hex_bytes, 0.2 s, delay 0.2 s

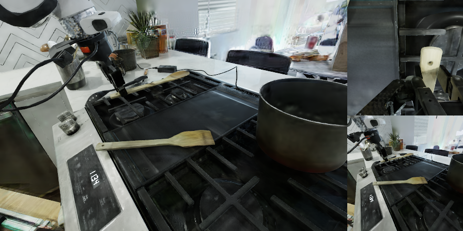R -179 202 484, 20 97 14, -58 1 82, 25. Camera 321, -4 53 84, 100 8 0

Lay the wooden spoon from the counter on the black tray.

7B76A0891800800800FFF
